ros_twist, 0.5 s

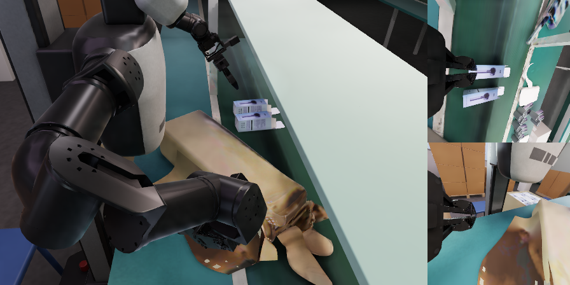R 103 -258 180, -55 58 -60, 60 -22 -77, 3. L 387 602 124, 55 -15 -82, 10 -97 24, 3. Camera 181 -809 818, 6 81 -58, 100 -7 0

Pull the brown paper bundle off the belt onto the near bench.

right_twist: {linear: {x: 0.013, y: -0.026, z: 0.010}, angular: {x: -0.03, y: 0.00, z: 0.07}}
right_gripper: {position: 0.003}
left_twist: {linear: {x: 0.000, y: 0.000, z: 0.000}, angular: {x: 0.00, y: 0.00, z: 0.00}}
left_gripper: {position: 0.003}
